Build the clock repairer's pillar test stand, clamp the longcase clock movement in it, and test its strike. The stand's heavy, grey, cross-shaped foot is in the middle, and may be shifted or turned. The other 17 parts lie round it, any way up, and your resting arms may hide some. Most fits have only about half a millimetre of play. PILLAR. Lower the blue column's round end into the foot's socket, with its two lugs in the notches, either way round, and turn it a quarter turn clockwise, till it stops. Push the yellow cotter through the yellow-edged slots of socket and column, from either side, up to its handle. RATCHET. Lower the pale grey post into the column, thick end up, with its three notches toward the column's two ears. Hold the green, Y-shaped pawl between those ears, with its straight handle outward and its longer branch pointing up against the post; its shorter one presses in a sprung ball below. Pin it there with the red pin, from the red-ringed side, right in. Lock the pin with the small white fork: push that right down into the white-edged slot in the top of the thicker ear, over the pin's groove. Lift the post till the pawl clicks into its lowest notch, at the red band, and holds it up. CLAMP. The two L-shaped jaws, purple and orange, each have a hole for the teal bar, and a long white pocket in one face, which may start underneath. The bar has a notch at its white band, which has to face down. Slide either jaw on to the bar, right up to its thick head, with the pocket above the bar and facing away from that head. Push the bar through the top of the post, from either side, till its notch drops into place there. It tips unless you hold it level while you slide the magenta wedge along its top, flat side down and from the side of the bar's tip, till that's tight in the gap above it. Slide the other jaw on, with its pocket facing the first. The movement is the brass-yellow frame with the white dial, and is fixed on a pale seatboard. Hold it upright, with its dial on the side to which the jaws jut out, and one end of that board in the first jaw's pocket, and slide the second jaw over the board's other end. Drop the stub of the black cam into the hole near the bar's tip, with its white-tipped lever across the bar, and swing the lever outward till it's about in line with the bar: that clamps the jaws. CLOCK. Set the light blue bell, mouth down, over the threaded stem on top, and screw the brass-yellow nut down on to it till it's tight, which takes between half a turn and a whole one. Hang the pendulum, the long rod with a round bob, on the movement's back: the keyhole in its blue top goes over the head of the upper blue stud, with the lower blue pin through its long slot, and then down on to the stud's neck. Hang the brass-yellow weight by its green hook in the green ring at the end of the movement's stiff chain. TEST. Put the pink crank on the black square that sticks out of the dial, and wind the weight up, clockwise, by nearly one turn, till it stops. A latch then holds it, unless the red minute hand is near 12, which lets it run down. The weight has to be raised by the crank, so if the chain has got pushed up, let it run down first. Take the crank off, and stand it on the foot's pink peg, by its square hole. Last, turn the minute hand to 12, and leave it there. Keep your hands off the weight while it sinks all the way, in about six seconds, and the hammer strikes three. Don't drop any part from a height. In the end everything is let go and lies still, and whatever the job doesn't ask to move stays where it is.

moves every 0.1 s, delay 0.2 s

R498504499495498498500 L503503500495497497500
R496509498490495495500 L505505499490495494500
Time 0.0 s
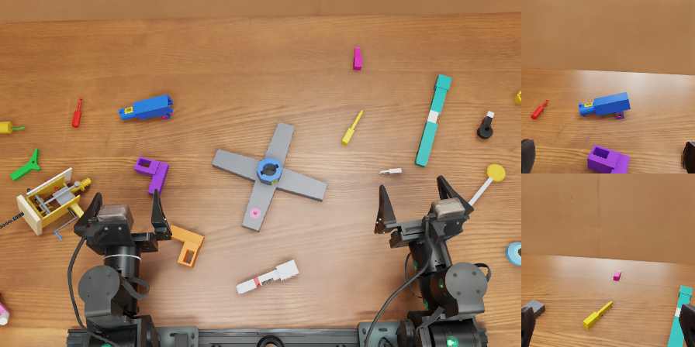C570 R563677312485501599599499515097 L442683309494511599600498507097

R493502497489493493500 L505501500489491493500
R492485497494491491500 L500486501493487492500
R490477498496490490473 L498484502493485492500
R488480498496489489473 L496486503493483491500
R487483499495488488488 L498487506493483490474
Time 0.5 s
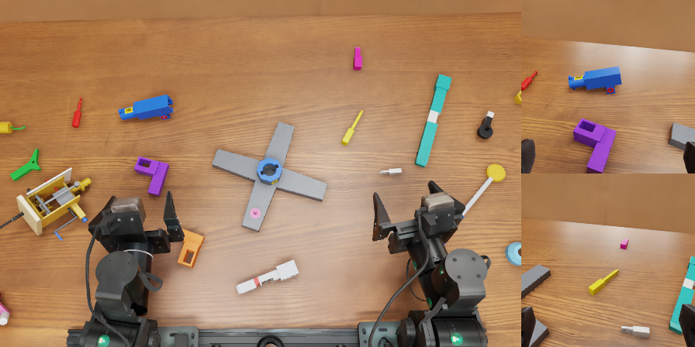C570 R562685311480521596598497521090 L447688309493528596599493509097

R486484500495488488500 L500488508493482490474
R485486502494487487500 L504489511492482488488
R484488504493487486500 L508489513491481487500
R480490506492486485500 L511490516492480486500
R480491507492486484500 L514491519493480485500
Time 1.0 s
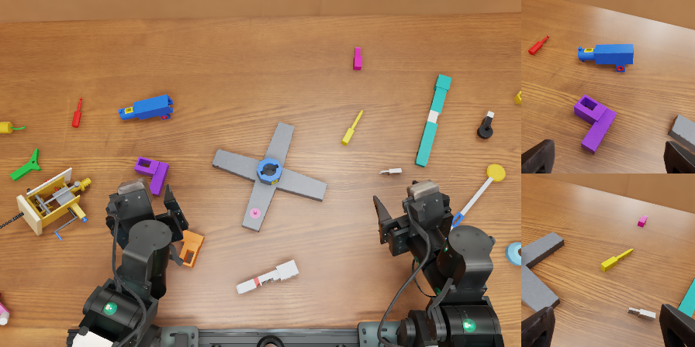C570 R558686310472541587593489535071 L450690311482548586595488527072

R482493509492487484500 L516493520493481484500
R483494511492488484500 L518495522492481483500
R483495513492488484500 L520497523492482483500
R483496515492487485500 L523499525492483483500
R483498516492487485500 L524503525491483483500
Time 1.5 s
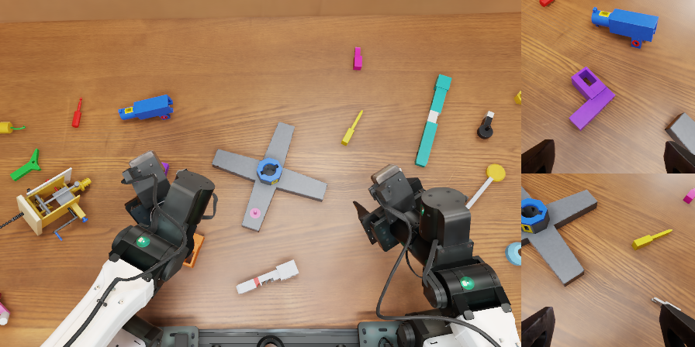C570 R549691311466565568582484556071 L455693317471569566585486551072

R481499516492487485500 L525505525490484483500
R480500517492487486500 L525507525490484483500
R481502517492487486500 L525508525489484483500
R481504517492487486500 L523510524488483483500
R481505518492486487500 L523512524488483483500
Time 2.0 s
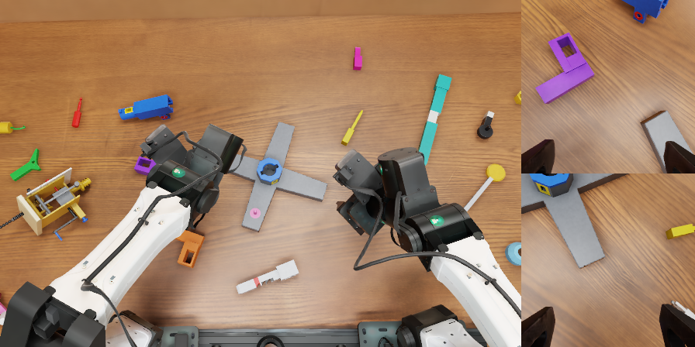C570 R542698314472585544567485572071 L464697325473585546570485569072

R481506518491486487500 L522513523488484483500
R482507518491486487500 L522514522487484484500
R482508517491486487500 L521515520487484484500
R483509517490486488500 L521516519487484484500
R484509516491486488500 L518516516487485485500
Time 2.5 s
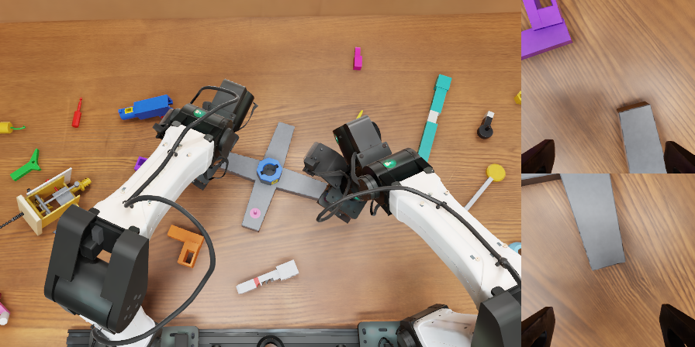C570 R536705317484597520552491585071 L472704333481596523552490585072

R486508515492487490500 L516515513487486486500
R489505512495489493500 L513511510490489488500
R491504511498491496500 L510510508494492491500
R493503510500493498500 L507508506497495494500
R493503509501495498500 L505508505498496496500
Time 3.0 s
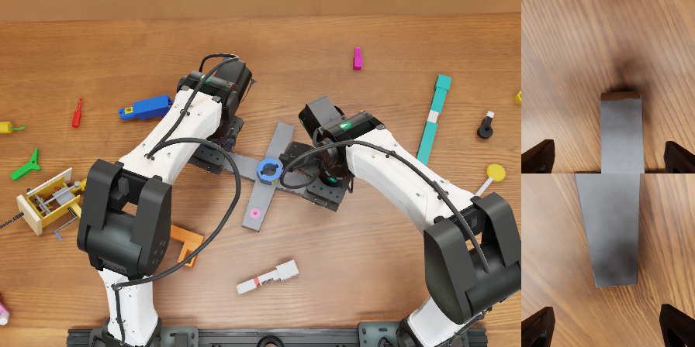C570 R531712320497600501539500592071 L477711337494600503536499593072

R494503508501495499500 L503508506498497497500
R493503508501496499500 L502509506499497497500
R493503509502496499500 L501509507499497497500
R493502509502496499500 L501508507499497498500
R494500508502496500500 L501506505
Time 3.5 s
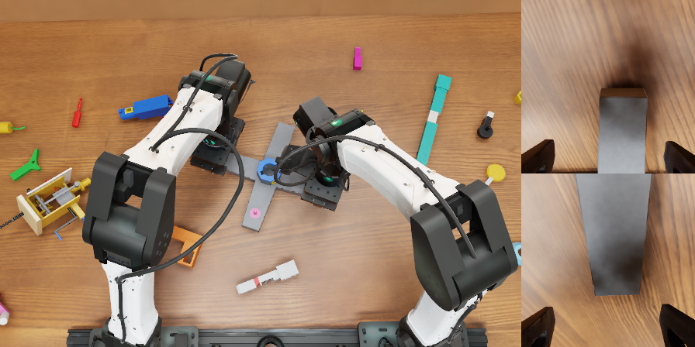C570 R531715320500600498536502593071 L478714337498600499533502594072

R494497509503497501500 L501504505
R493496509503497501500 L501501506
R493496509503497501500 L501500506
R493496509503497501500 L501500506
R493496509503498501500 L501500506
R495497508502498501500 L500500506
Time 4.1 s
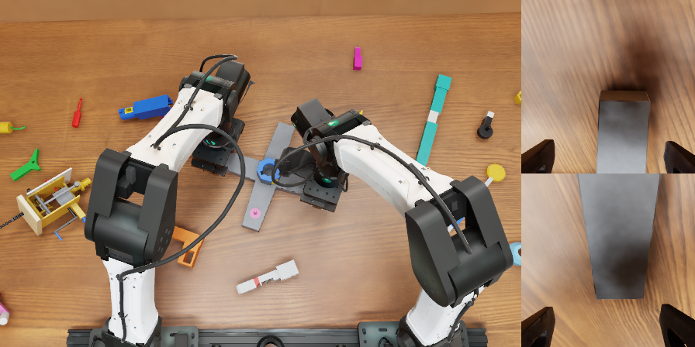C570 R531716320501600497535503594071 L478716337498600497532503595072

R497498505 L500500504
R498499503 L500500502
hold
hold
hold
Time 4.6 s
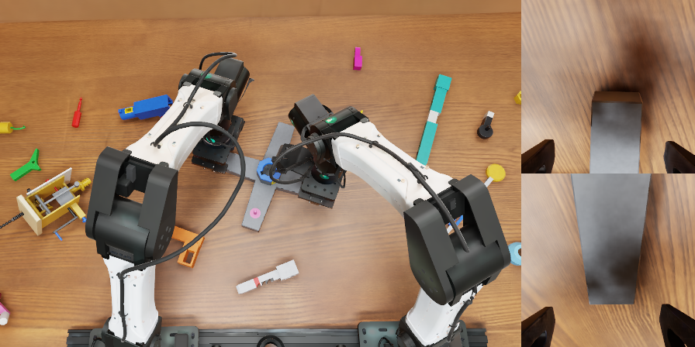C570 R530716322501600499533501595071 L479716338499600498531503595072

hold
R499508501501500500500 L501507502501501500500
R499515503 L502513503502502500500
R501515499 L500513499
R505517493498500498500 L498516492
R505517491 L497518490497501501500
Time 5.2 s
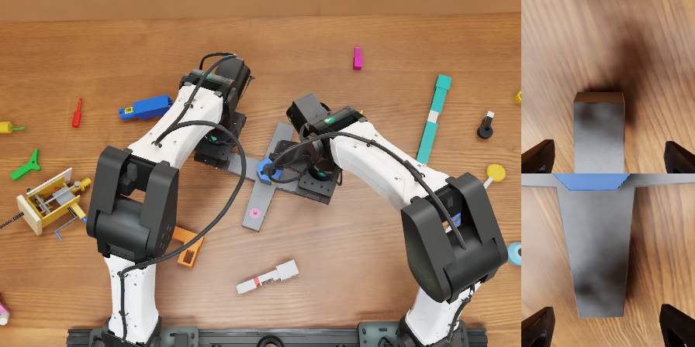C570 R528717325499600502532498595071 L480717341501600502531498595072

R506519489497500498500 L497520490497502501500
R507519488496500497500 L497519489496502502500
R507516488496501498500 L497514489496502502500
R507514489496501498500 L497513490497502502500
R507515488496501498500 L497514491497501501500
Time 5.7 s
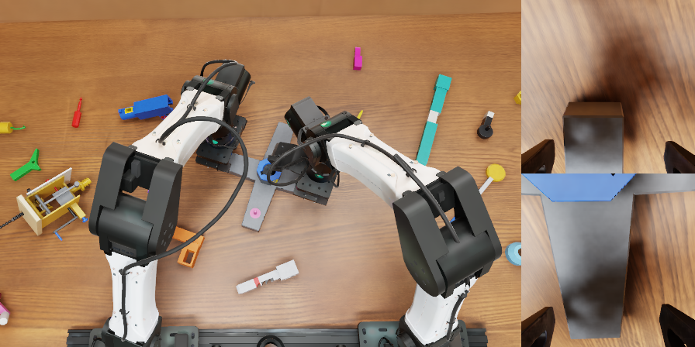C570 R528721325499600503532497595071 L480721342501600502531497595071

R507516489496501498500 L497515490497501502500
R507515488496501498500 L496515489496502502500
R507512488496501498500 L496511489496502502500
R507509488496501498500 L497509490497502502500
R507508489497500498500 L497507490497502501500
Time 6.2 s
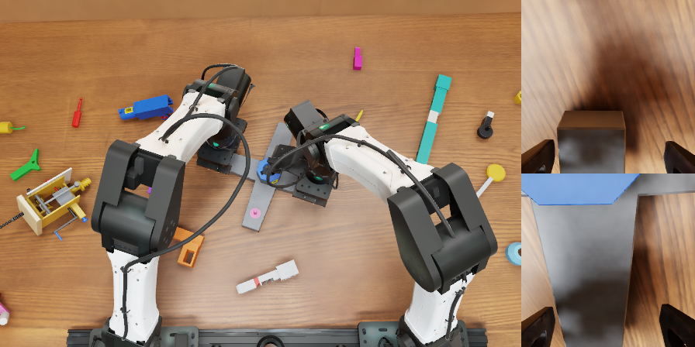C570 R528724325499600503532497595071 L480724342501600502531498595071

R507508489497501498500 L497507490497501501500
R507508489496501498500 L497507490497502502500
R505505491497501499500 L497506490497502502500
R503503495 L497504493
R503502496 L498503495
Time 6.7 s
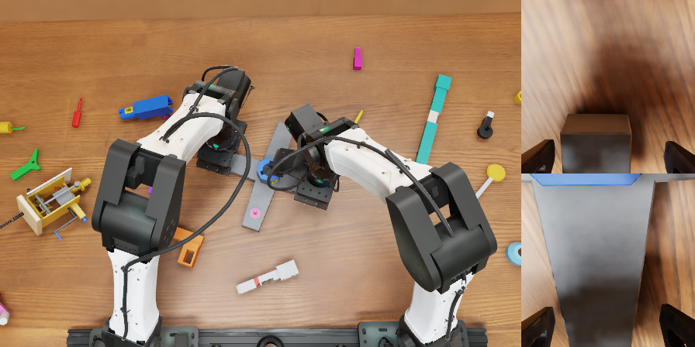C570 R529725324500600502532499595071 L480725341501600501531499595071

L499501497
L499500498
hold
hold
R500499500500500500460 L500500500501500500460
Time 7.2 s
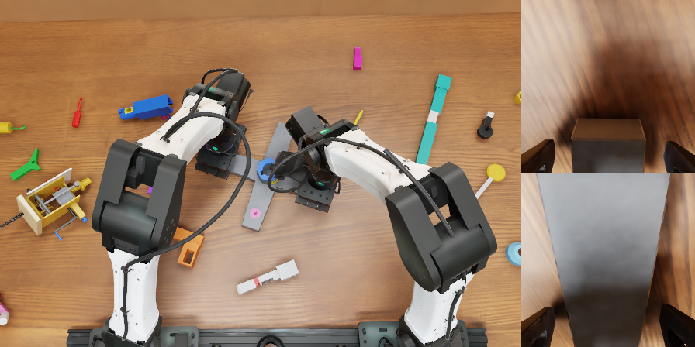C570 R529726323501600500532500595071 L479726339500600500532500595071

R500499500500500500460 L500500500501500500460
R500499500500500500460 L500499501500500500460
R500499500500500500460 L499498500500500500460
R500499500500500500460 L500498501501500500460
R499499501501500500460 L501498501501500500460
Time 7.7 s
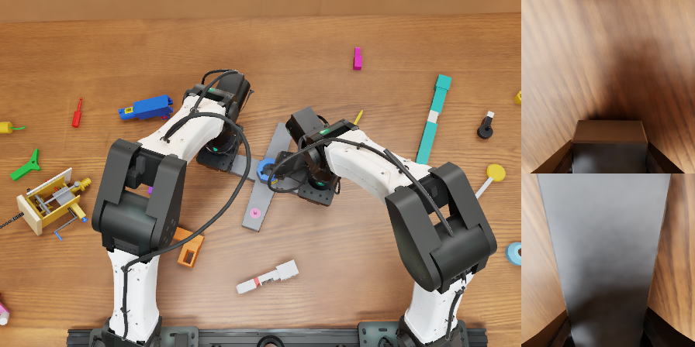C570 R529726323501600500532500595041 L479727339500600500532500595041

R499497501 L500496500
R500495500 L499494500
R500493501 L500492501
R499491502 L500490501
R499489502 L500488502
R499487502 L500486502
R499487502 L500486502
R498487502 L501487502
R498487502 L501487502
R499487503 L500486502
R499487503 L500487502
R498487503 L500487502
R498488503 L500487502
R498488504 L501488504
R498489505503500501490 L501489505
R498490506503500501490 L502489506503500499490
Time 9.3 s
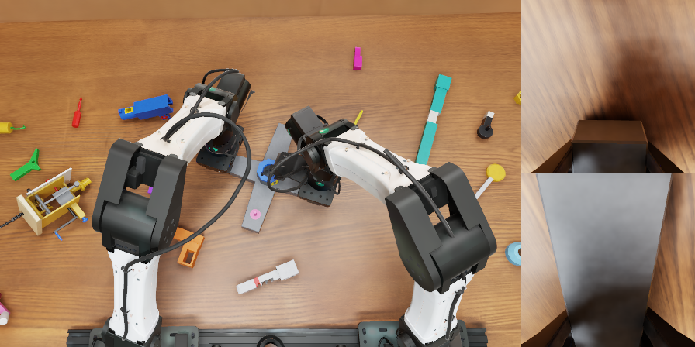C570 R529726322501600499532501595041 L479726338499600498532502595041

R498491507503500501490 L502490507503500499490
R498491507504500501490 L502490508504500499490
R498492508504500501490 L502491509504500498490
R498492509504500501490 L502492509504500498490
R498493508504500501490 L502492509504500498490
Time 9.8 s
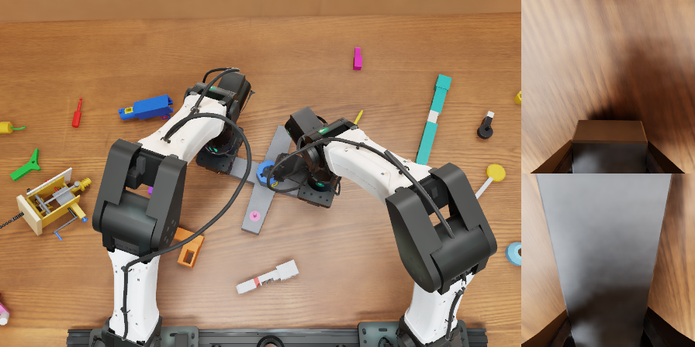C570 R529725320501600497532503595041 L479726337499600496532504595041

R498493508504499501490 L502492509504500498490
R498493508504499501490 L502492508504499499490
R497494507504499501490 L501493507503499499490
R497495506503499501490 L501495505503499499490
R497497505 L501496504
R497498504 L500498502
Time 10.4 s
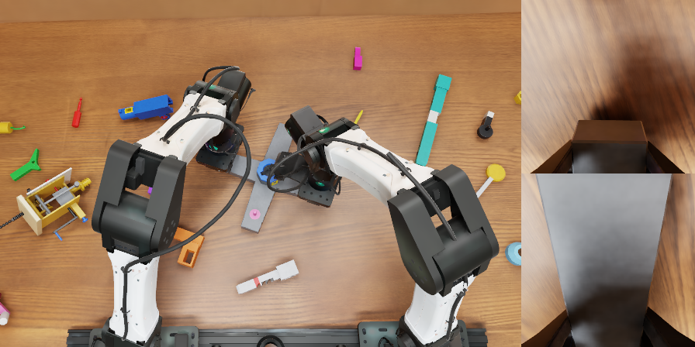C570 R529724321501600499533501594041 L479724338499600498533502594041

R497499502
R498500501
R498500501
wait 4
L501502499
R498501496500504500490 L502501502499504500490
R498501493500508500490 L503501506500508500490
R498501490500512500490 L506501510501512500490
R497502486500516500490 L508502512500515500490
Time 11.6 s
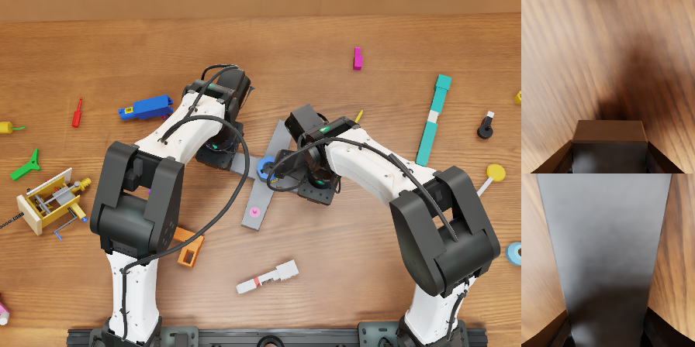C570 R529723322501600500533500595041 L479723339499600499533501594041

R497504482498518500490 L509505510499517500490
R498508478497519500490 L511510508497518500490
R499512475496519500490 L513515506496519500490
R500514473495520500490 L515518505495519500490
R500513473495519499490 L515518504495518500490
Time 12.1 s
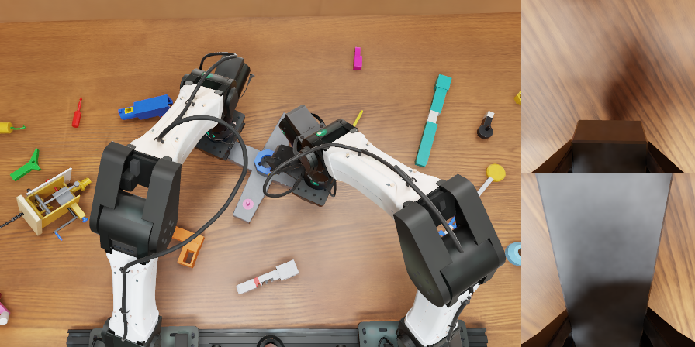C570 R527720322501600505544495589041 L479719345499600505545496589041

R500512474495519499490 L516517504495518500490
R500511475495519499490 L517516505496518500490
R500511476495519499490 L518517504496518500490
R503511479496515499490 L516517501496514500490
R505511481496511499490 L514518498496510500490
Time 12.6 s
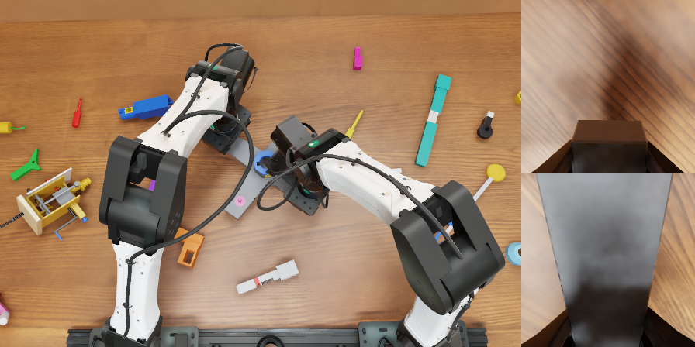C570 R524721318501600504558496581041 L481719348499600504558498581041

R507514483495509499490 L513520496496508500490
R507516485496507499490 L512522496496506500490
R507517486496507499490 L511523496495506500490
R507518486495507498490 L511525495495506500490
R507519486495506498490 L511526495495506499490
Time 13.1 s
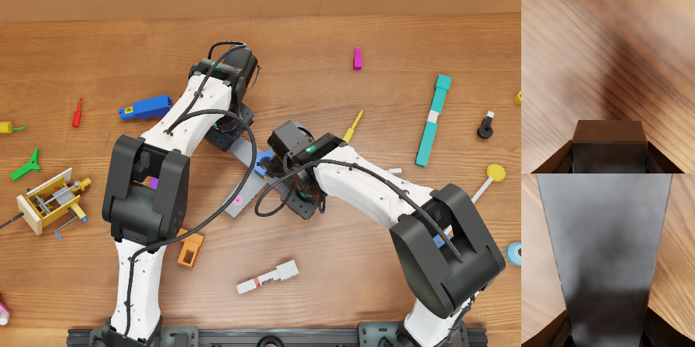C570 R523721316500600504564497577041 L482719349498600504564498577041

R507520486495506498490 L510527495495505499490
R507522486495506498490 L510529495495505499490
R507523485495506498490 L509531493494505500490
R507522484494506498490 L509530492494505500490
R507521484493505498490 L508529491493504500490
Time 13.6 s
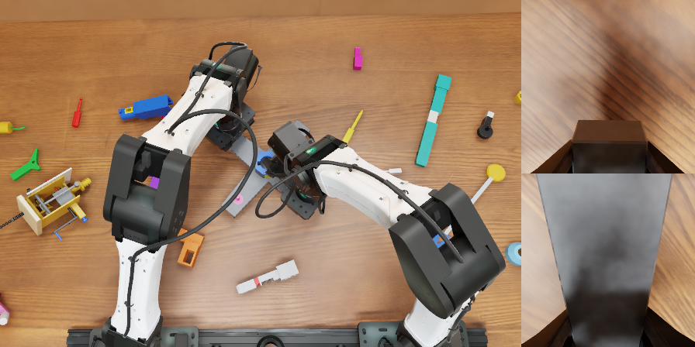C570 R523722316500600506565495576041 L482720350499600505565497576041

R507520484493505498490 L508528491493504500490
R507520484494505498490 L508528491494504500490
R507520484494505498490 L508528491493504500490
R506519485494505498490 L506526491494504501490
R504515488494504498490 L504519492495502501490
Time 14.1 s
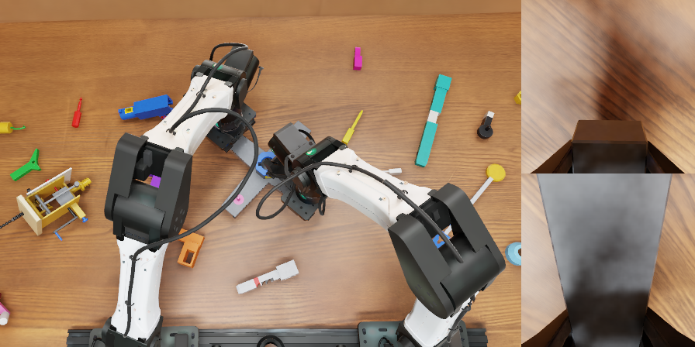C570 R523723316501600505566495575041 L483721350500600504566497575041

R502510493497502499490 L500510495498501502490
R500506497 L498503498
R501506497 L497503498
R501506497 L498503498
R501506497 L498503498
R501505497 L497503498
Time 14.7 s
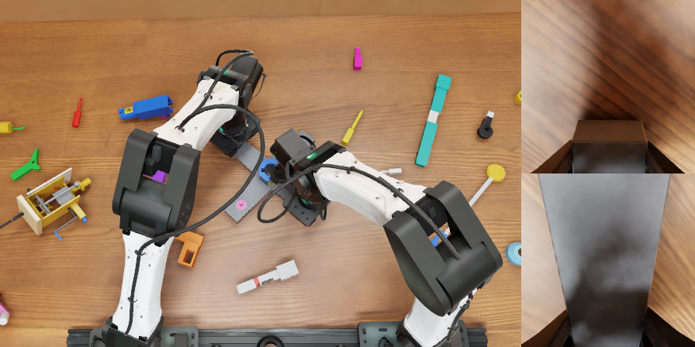C570 R525726313501600501567498574041 L485726348501600500568499574041

R501505498 L497503498
R501505498 L497503498
R501505498 L497502498
R501505498 L497503498
R501505498 L497503498
R501505498 L497502498
R501505498 L498502498
R501505498 L498502497
R501505498 L498502497
R500502499499500499518 L499501499499500500518
R500500500500500500518 L500499500500501499518
R500500500500500500516 L500499500500501499516
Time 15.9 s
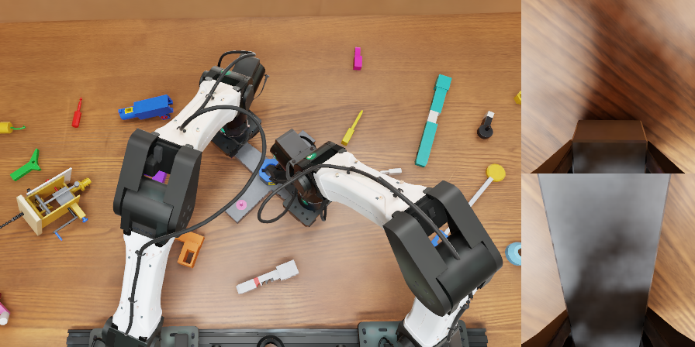C570 R525726313501600501568498573042 L486726348500600501568499573042

R505501495
R507503494497499498500 L501500498
R507504494497499497500 L500501497
R507504494497499497500 L500500497
R507504494497499497500 L500498497
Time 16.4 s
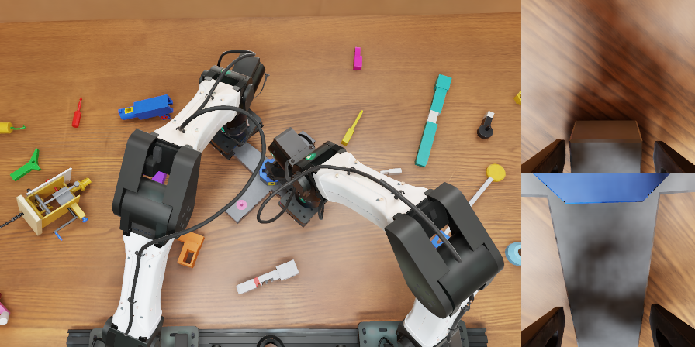C570 R523725314499600504569498572058 L486726349500600502568498573058

R507497494497499497500 L500485497
R506490494497499498500 L501472498
R504479498 L493463504502494499494
R501470501 L486459513506488499494
R500478502 L473464515506482500500
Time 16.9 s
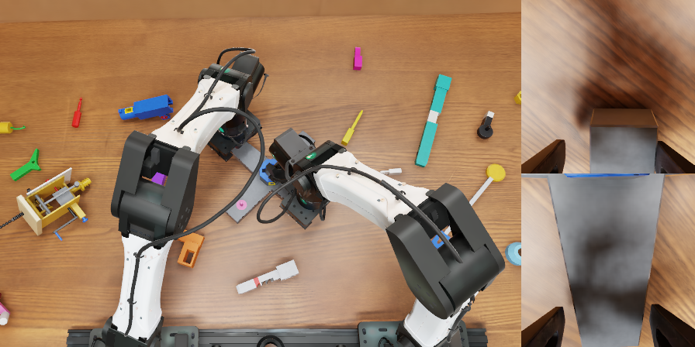C570 R524723313501600502569498572058 L485722347499600499569501573057

R500489502 L464470516505478500500
R503499499 L469480513504481501500
R504501498 L468483513504481501500
R503501498 L466483513504482501500
R503501498 L464483513505482501500
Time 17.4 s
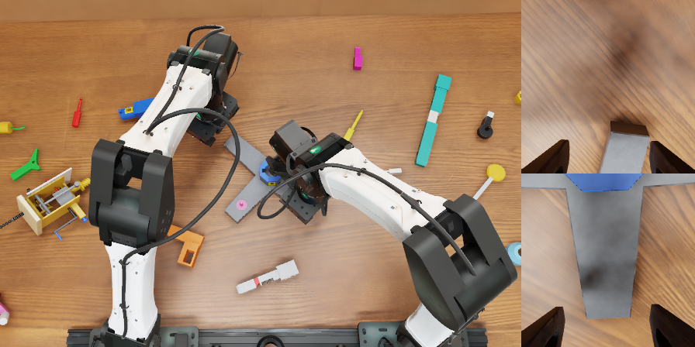C570 R523716314499600504569498572058 L473712351498600504554498584053

R502501499 L460483515505481501500
L460485514505481501500
L460487515505482501500
L458490515505482501500
L458491516505482501500
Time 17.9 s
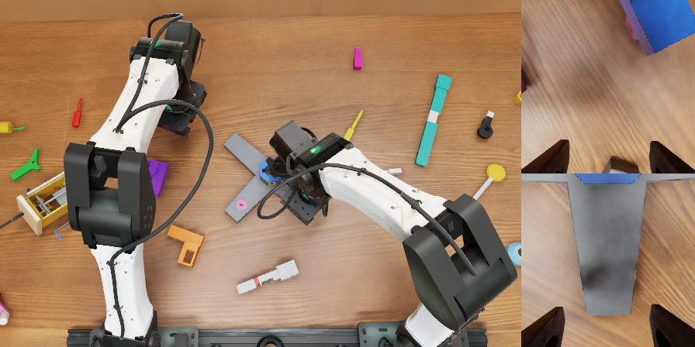C570 R524716313500600503568498573058 L458708354496600507534495594053

L459493515504482501500
L459497515504481502500
L458503515503480502500
L463508513502482501500
L466516513501482501500
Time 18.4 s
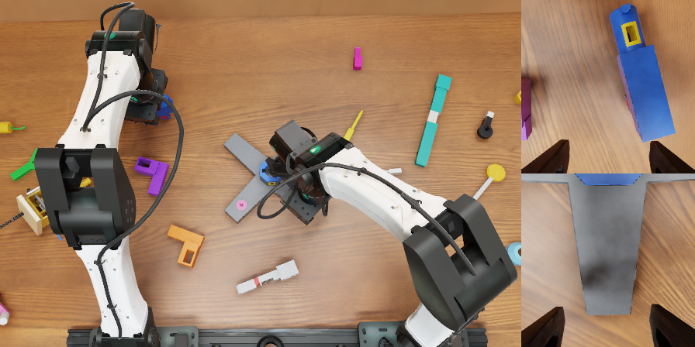C570 R524716313500600503568498574058 L441704358492599512513489599053

L471522512500483501500
L475524511500484501500
L479521510500486500500
L484520508500489500500
L489521508499492500500
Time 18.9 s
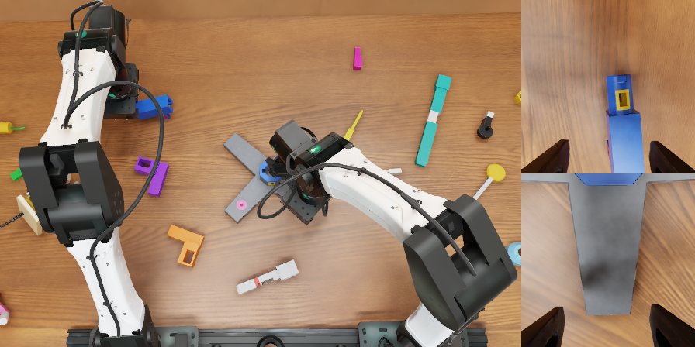C570 R524716313500600503568498574058 L429706362488598514493485599053

L492523506498494500500
L493525505497495500500
L492524505498495500500
L492523504498495500500
L492524502497495500500
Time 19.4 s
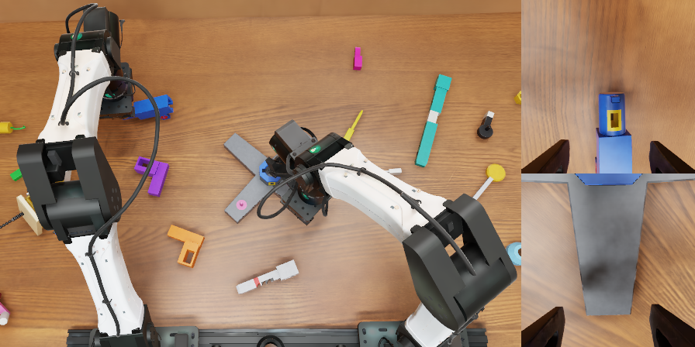C570 R524716313500600503568498574058 L425708364487598515487483598053

L494524500496495500500
L496524499496496499500
L497522499496497499500
L497521498495497499500
L498521497495497499500
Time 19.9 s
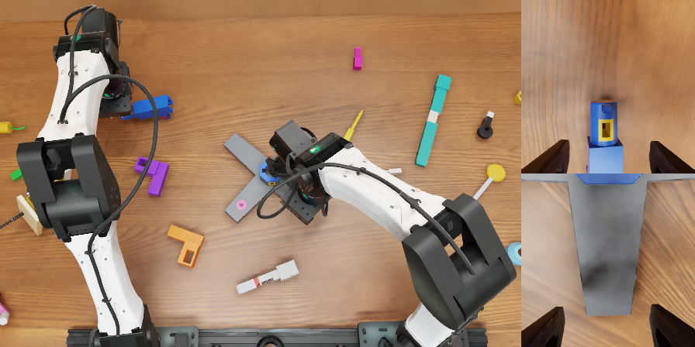C570 R524716313500600503568498574058 L424709365486598517485481597053

L498521498495497499500
L498515498497498499500
L498506500
hold
hold
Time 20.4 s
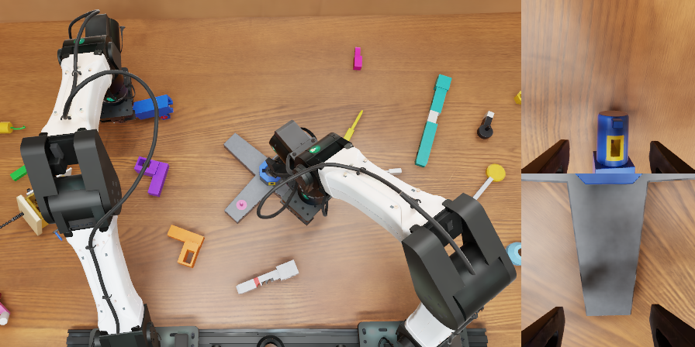C570 R524716313500600503568498574058 L423715364486598512483485597053

L501499502
hold
L501499502
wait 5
L499509502
L498516503
L498518501
L498520497
L498519495497500499500
